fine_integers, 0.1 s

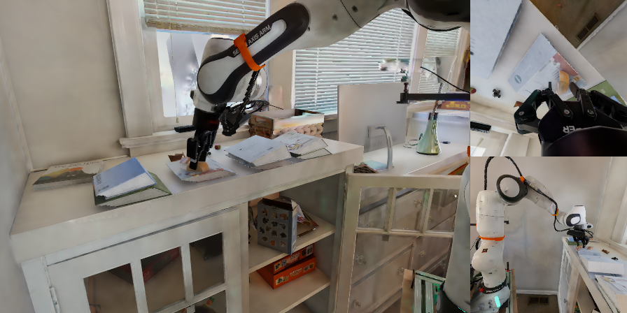R 655 -11 46, 30 2 -95, -25 97 -6, 51. Camera 127 547 277, 55 -79 -27, -82 -57 -3
65520,-1068,4576,-3722,28102,-260,5122

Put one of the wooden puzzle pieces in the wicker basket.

65676,-607,3909,-3656,28027,26,5166
